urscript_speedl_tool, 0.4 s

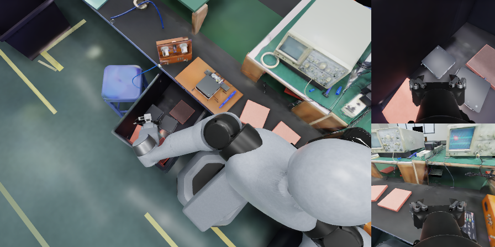R 712 977 5, 37 57 74, 89 1 -45, 90. L -240 1406 413, -8 88 46, 99 1 16, 88. Camera 1114, 0 96 27, 100 0 0

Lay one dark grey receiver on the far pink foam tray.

speedl(in_tool([0.000, 0.000, 0.000, 0.00, 0.00, 0.00]), a=5) # right
rq_move(0) # right
speedl(in_tool([0.002, 0.001, 0.002, 0.00, 0.00, 0.00]), a=5) # left
rq_move(4) # left
